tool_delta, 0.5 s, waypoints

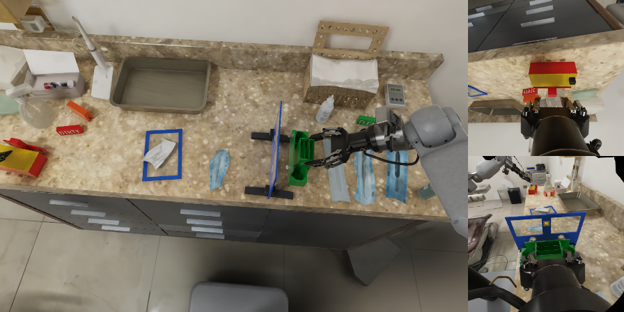R 196 707 351, -77 63 10, 13 0 99, 66. L -657 716 361, 19 63 75, -97 1 24, 50. Camera 821, 0 90 43, 100 0 0

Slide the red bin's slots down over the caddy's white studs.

R500500500500500500458 L504507499499501499499
